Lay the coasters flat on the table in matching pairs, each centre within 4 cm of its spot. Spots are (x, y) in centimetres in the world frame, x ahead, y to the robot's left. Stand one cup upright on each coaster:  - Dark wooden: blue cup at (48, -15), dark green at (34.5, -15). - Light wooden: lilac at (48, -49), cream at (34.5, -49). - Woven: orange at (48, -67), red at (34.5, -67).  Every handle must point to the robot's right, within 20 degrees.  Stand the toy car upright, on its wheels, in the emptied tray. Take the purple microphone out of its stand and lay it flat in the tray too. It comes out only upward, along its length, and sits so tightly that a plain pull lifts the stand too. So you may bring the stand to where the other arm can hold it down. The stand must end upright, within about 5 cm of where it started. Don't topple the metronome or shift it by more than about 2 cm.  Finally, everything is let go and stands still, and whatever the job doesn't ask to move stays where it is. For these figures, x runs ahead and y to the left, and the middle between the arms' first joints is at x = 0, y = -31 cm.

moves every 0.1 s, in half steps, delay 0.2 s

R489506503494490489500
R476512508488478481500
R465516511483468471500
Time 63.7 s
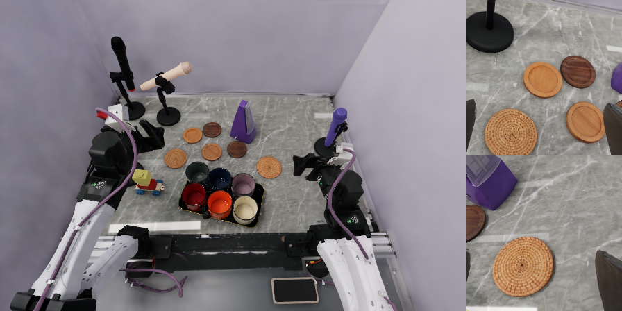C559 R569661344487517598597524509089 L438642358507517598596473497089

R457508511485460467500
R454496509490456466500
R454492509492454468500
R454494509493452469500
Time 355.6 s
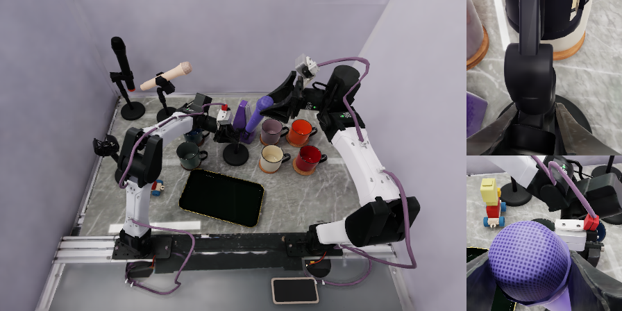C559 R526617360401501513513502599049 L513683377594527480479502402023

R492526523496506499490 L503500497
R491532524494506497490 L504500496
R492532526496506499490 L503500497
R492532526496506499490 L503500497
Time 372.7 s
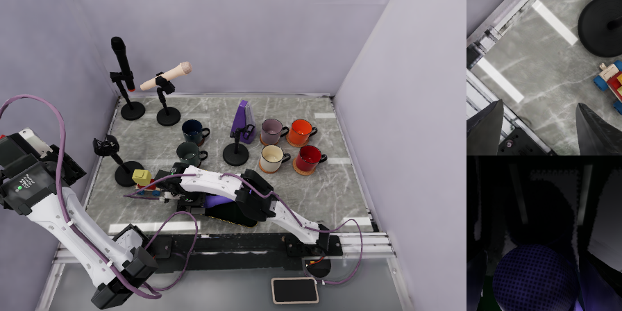C559 R480713318511599499505500600066 L390643313450571549569498572052

R496392504509500525500
R497408509512506522500
R502424513515512519500
R505446521520522513500
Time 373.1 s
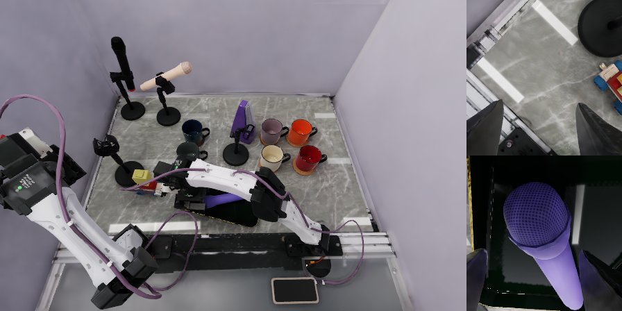C559 R479697319499600504505496600066 L390643313450571549569498572052

R507458528526532510500
R504470539531540510500
R507478545536544509500
R503482549539548511500
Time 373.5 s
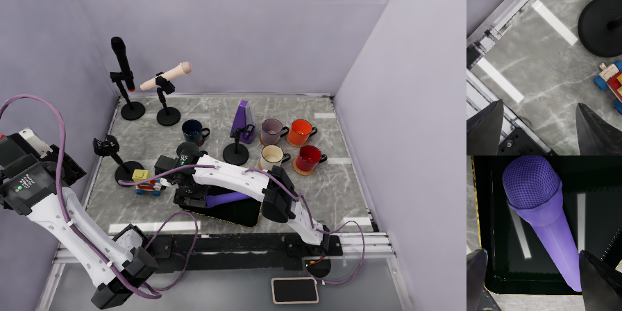C559 R481690319496599511516490598066 L390643313450571549569498572052

R498480555542548514500
R493480557544550517500
R492482558545550520500
R493482560546550521500
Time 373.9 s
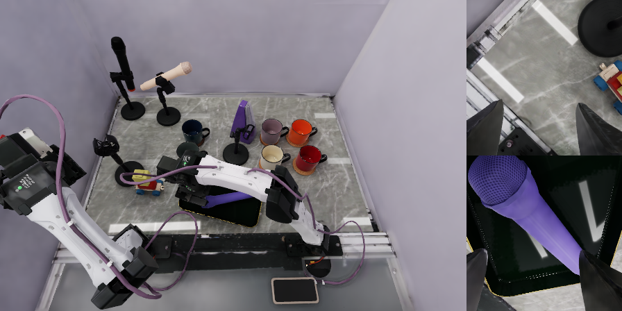C559 R483690324500597524535477591066 L390643313450571549569498572052

R495482561546550521500
R494478562549548524500
R494478565550548525500
R495476567552546527500
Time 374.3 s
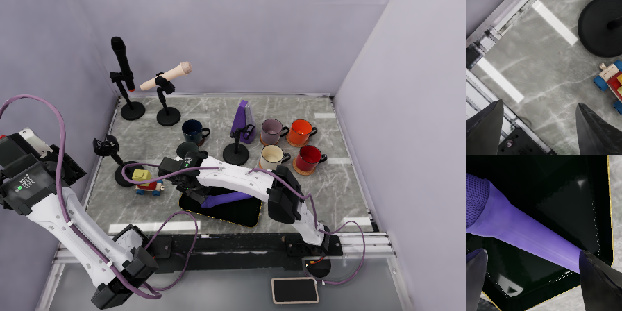C559 R485690329503592539554466577066 L390643313450571549569498572052

R495472569553546528500
R498470569553546528500
R501468569555544529500
R506468566555544529500
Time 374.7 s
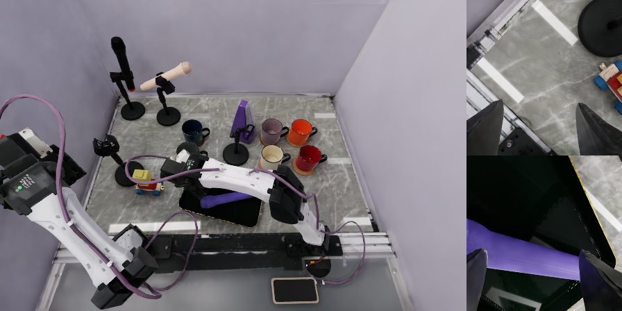C559 R486690334506584554570458558066 L390643313450571549569498572052

R512468566553546528500
R515466563553548528500
R519468564553548528500
R527470561555548526500
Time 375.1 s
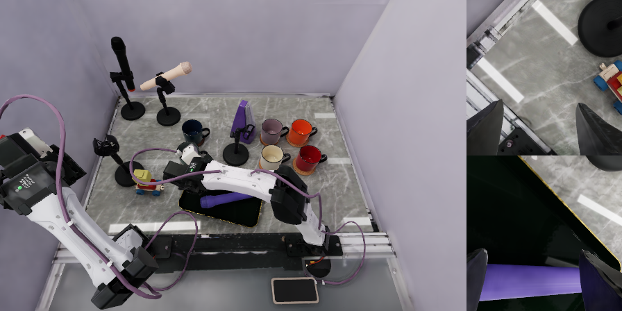C559 R488690339511574566582455536066 L390643313450571549569498572052

R532470560555548526500
R530466558556548528500
R530462558558548529500
R533462556558546529500
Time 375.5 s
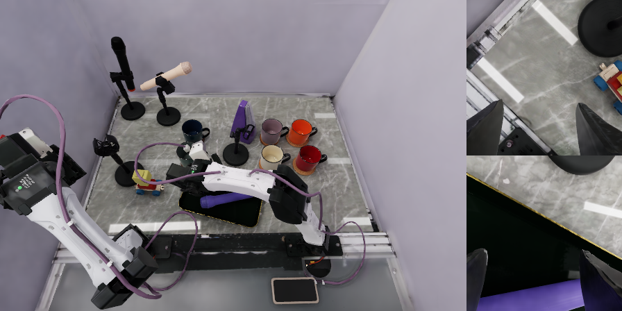C559 R492690343520563575590458512066 L390643313450571549569498572052

R537466554557544526500
R541472555557540524500
R540472557559536522500
R539476561560534521500
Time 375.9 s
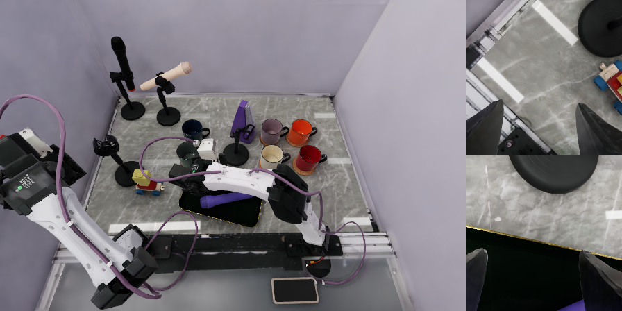C559 R495687348527551582595472486066 L390643313450571549569498572052

R536476564562530522500
R532482563553524517500
R529492560544518511500
R519492556537512510500
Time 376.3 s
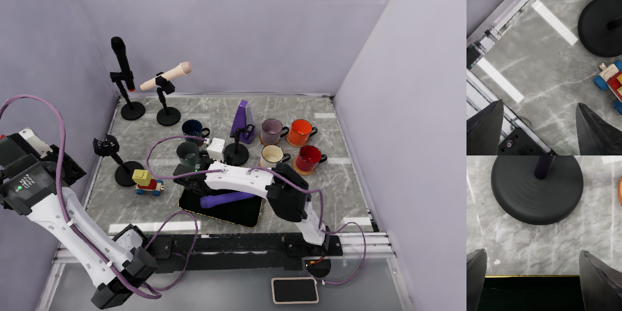C559 R500687353535537586594485468066 L390643313450571549569498572052

R512490549533510509500
R509486544529508508500
R507482542527506506500
R511486541526506505500
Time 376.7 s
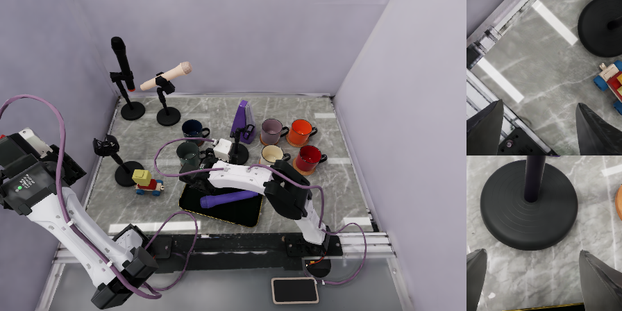C559 R502688358538532587593492463066 L390643313450571549569498572052

R513486539526506502500
R510476536524506503500
R507468531523506502500
R506468525520504499500
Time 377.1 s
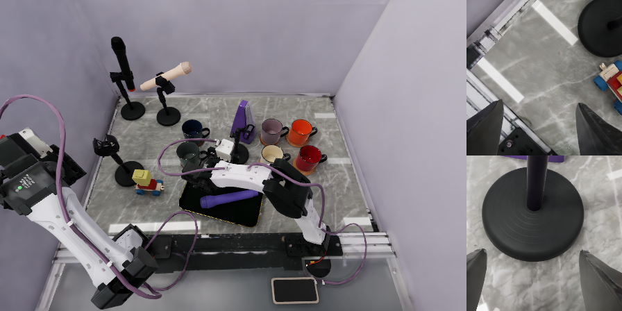C559 R503691360538529588592496461066 L390643313450571549569498572052

R508468521518504498500
R508470521517504497500
R509470520517504497500
R509474517514504497500
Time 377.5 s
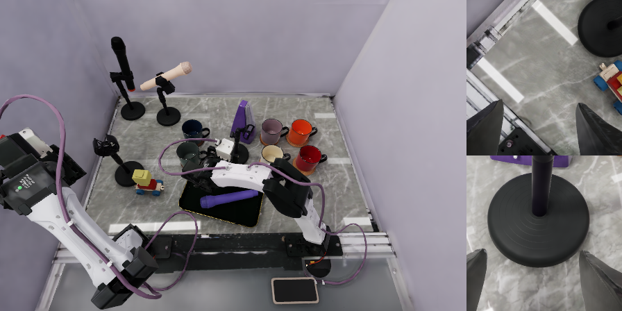C559 R503690361538528588592498461066 L390643313450571549569498572052

R507478512511502500500
R504484507507502498500
R501490501
hold
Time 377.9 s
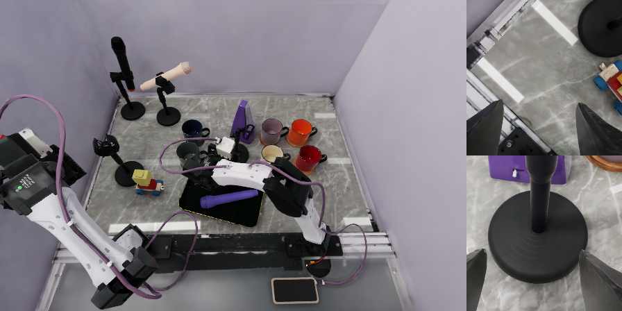C559 R504687364540522589591499459066 L390643313450571549569498572052

hold
R496502499
R496502499
R496504499
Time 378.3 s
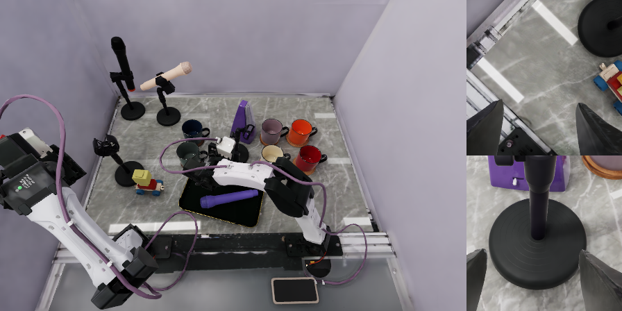C559 R504687364540521589591499459066 L390643313450571549569498572052

R497506500
R499508499
R499510499
R499508499
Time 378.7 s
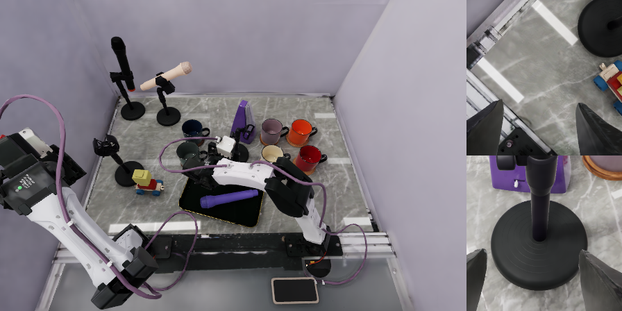C559 R504686364540521589591500459066 L390643313450571549569498572052

R497508500
R497508500
R497508500
R499508499
R499508499
R499508499
R499508499
R499506499
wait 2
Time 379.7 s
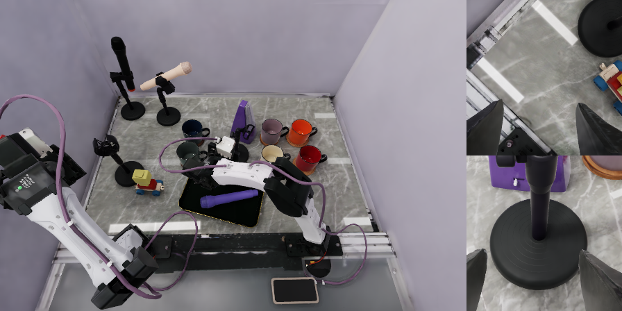C559 R504687364540521589591499459066 L390643313450571549569498572052

hold
R512510525499498501486
R523518546499498501486
R532524560499500501490
R523498552503500506500
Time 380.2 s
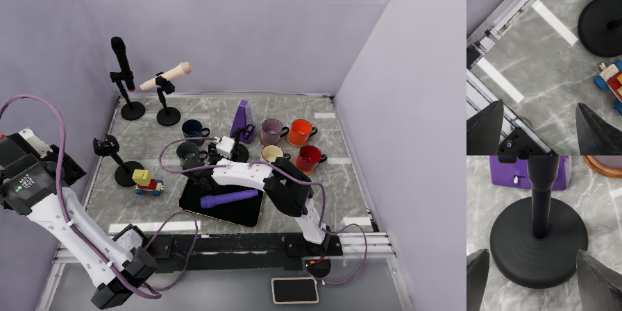C559 R505690365540522589591496460053 L390643313450571549569498572052

R507478548506498511500
R503474538509496511500
R508476535507496510500
R514478535506498508500
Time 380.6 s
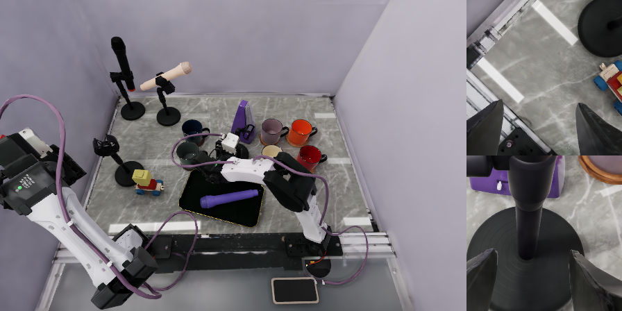C559 R508694372541523588591495459052 L390643313450571549569498572052

R514476532506500508500
R509472528506500508500
R509476522506498508500
R509480520504498507500
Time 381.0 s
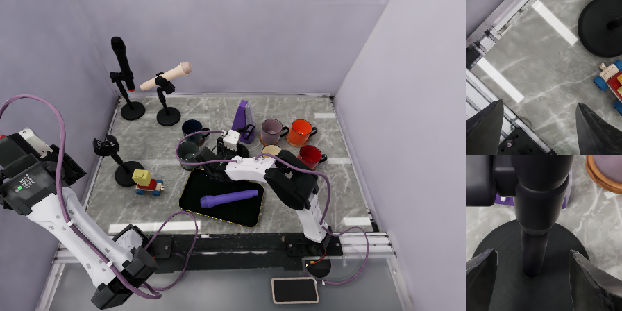C559 R510695377541523589591496459052 L390643313450571549569498572052

R512484519504498507500
R512480517504500507500
R509480511504500507500
R509480505503500506500
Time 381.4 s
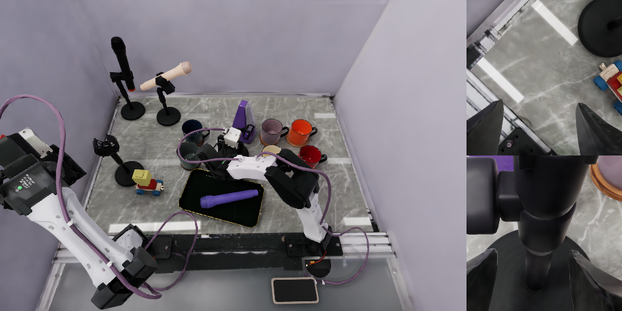C559 R511695379540523589592496460052 L390643313450571549569498572052

R507482504
R507482504504500504500
R507480504504500504500
R507480501504500504500
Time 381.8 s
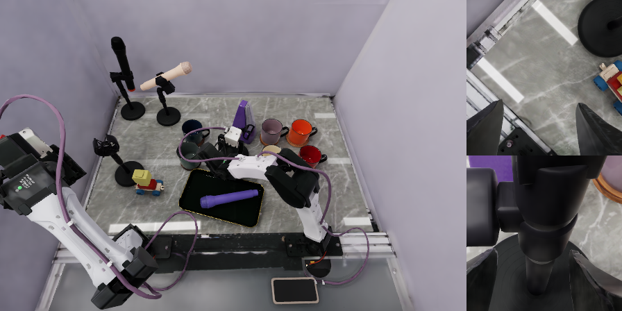C559 R511695380540523589592497460052 L390643313450571549569498572052

R504480501503500506500
R501484501
R500494500
hold
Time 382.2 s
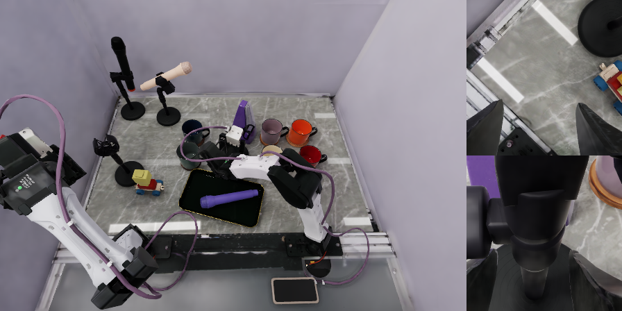C559 R512692380539522589592499460052 L390643313450571549569498572052

R501508499
R501508499
R500506500
R500506500
R500506500
R500506500
R500506500
R500506500
R500504500
R500504500
R500504500
R500504500
R500504500
R500504500
R500504500
R500504500500500497460
R500504500501500499460
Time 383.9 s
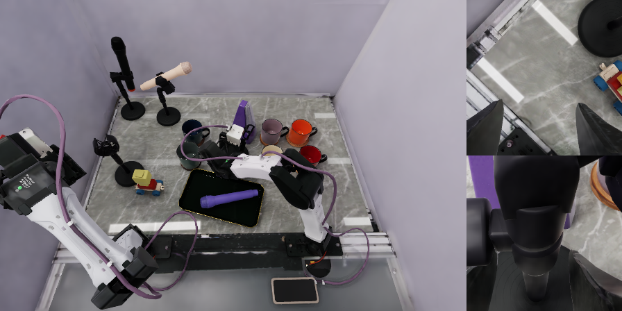C559 R512692380539522589592500460052 L390643313450571549569498572052

R500504500501500499460
R497504500500500500479
R499504499500500500479
R499504499500500500479
